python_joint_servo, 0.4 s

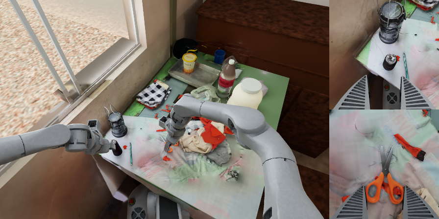R joints -1 -17 -108 -66 95 -59 -4, 558 -37 18, 12 12 -99, 74 -67 1, 82. L joints -52 68 159 -127 -137 20 45, 480 282 162, 38 0 -93, 1 -100 0, 68. Camera -5 10 1025, 63 -2 -78, -6 -100 -2
right.servo_j([-0.020, -0.303, -1.883, -1.159, 1.667, -1.036, -0.075])
right.gripper.move(0.082)
left.servo_j([-0.911, 1.190, 2.767, -2.213, -2.395, 0.355, 0.791])
left.gripper.move(0.068)

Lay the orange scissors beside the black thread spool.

right.servo_j([0.019, -0.315, -1.947, -1.190, 1.523, -0.992, 0.093])
right.gripper.move(0.059)
left.gripper.move(0.070)
